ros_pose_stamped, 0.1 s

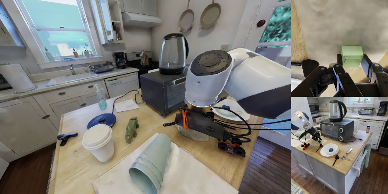R 521 14 24, 19 -49 -85, 94 34 1, 38. Camera 381 411 351, 71 -53 -47, -63 -77 -7
pose: {position: {x: 0.5205, y: 0.0142, z: 0.0235}, orientation: {x: 0.552, y: 0.788, z: -0.152, w: 0.227}}
gripper: {position: 0.0377}

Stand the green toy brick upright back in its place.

pose: {position: {x: 0.5269, y: 0.0158, z: 0.0156}, orientation: {x: 0.545, y: 0.789, z: -0.160, w: 0.232}}
gripper: {position: 0.0454}
